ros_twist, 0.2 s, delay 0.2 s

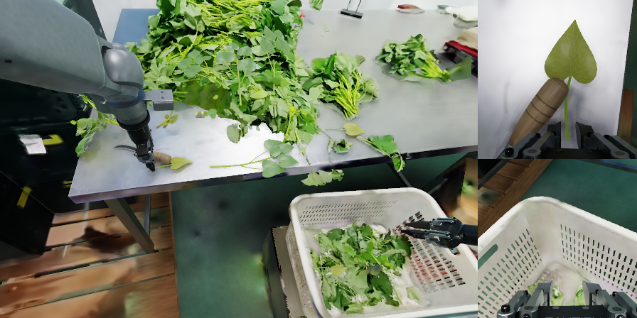R 333 -516 -69, 45 46 -77, 60 -79 -12, 34. L 512 224 12, 0 0 -100, -98 -20 0, 18. Camera 105 41 556, 62 -10 -78, -7 -100 7

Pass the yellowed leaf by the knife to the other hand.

right_twist: {linear: {x: 0.000, y: 0.000, z: 0.000}, angular: {x: 0.00, y: 0.00, z: 0.00}}
right_gripper: {position: 0.035}
left_twist: {linear: {x: -0.002, y: -0.002, z: 0.001}, angular: {x: 0.00, y: 0.00, z: 0.00}}
left_gripper: {position: 0.000}
